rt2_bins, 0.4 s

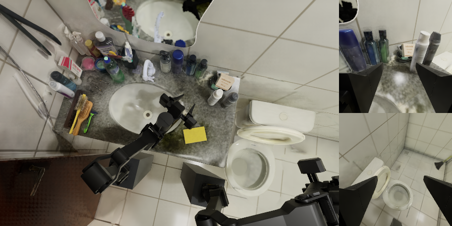R 158 -513 280, 35 -67 -66, -88 -47 1, 86. L 373 -23 131, 84 -48 -25, -49 -87 2, 61. Camera 148 9 927, 19 4 -98, 22 -98 0

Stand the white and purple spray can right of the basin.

0 128 128 128 128 128 128 0 118 221 134 129 126 182 69
